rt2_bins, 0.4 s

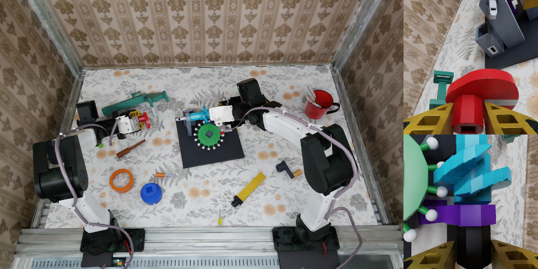R 415 -55 121, 46 56 -69, 77 14 63, 27. L 392 236 120, 50 -80 -34, -77 -22 -60, 22. Camera -161 0 965, 50 2 -87, 0 -100 -2

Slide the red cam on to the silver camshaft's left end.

0 128 128 128 128 128 128 186 123 96 113 116 124 107 255
